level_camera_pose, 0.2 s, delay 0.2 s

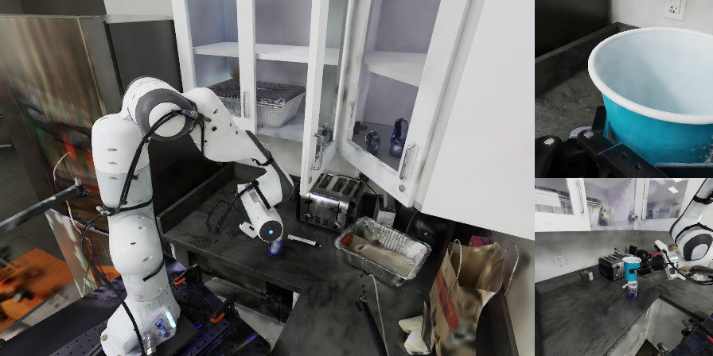R -46 664 1011, -17 29 94, 98 0 18, 81. Camera 943, 0 49 87, 100 0 0
R488666503483529594598500518081

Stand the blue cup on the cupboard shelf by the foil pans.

R500638507501530595600500499081
